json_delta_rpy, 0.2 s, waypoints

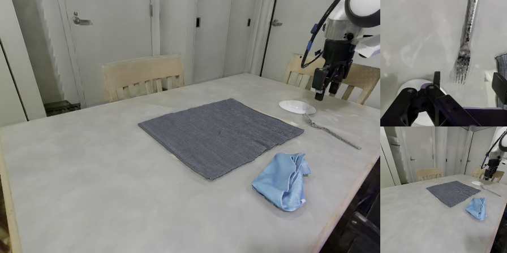R 402 -228 113, -3 -16 -99, 17 97 -17, 68. Camera 207 511 325, 65 -59 -48, -65 -76 5

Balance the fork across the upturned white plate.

{"arm": {"position": {"x": -23.1, "y": 7.4, "z": 9.4}, "rotation": {"roll": 4.1, "pitch": -0.9, "yaw": 0.4}}}
